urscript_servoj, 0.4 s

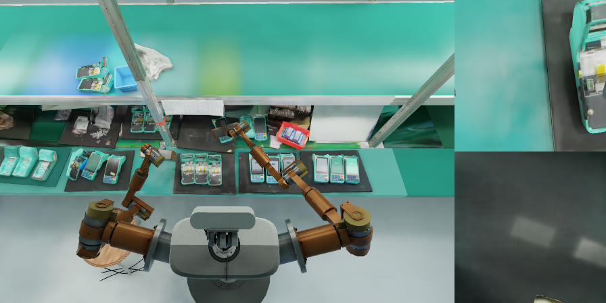R joints 154 -104 -108 -44 7 63 22, 681 36 62, 61 21 -77, 33 -94 0, 74. L joints 55 94 -73 -116 -11 127 -36, 441 331 143, 30 -2 -95, -9 -100 -1, 76. Camera -137 -21 1327, 46 2 -89, 1 -100 -1
servoj([2.6933, -1.8208, -1.8839, -0.7710, 0.1179, 1.1038, 0.3835]) # right
rq_move(30) # right
servoj([0.9601, 1.6422, -1.2663, -2.0214, -0.1992, 2.2229, -0.6264]) # left
rq_move(24) # left

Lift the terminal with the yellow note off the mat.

servoj([2.6763, -1.8019, -1.9285, -0.8750, 0.1177, 1.1575, 0.4055]) # right
rq_move(75) # right
rq_move(23) # left
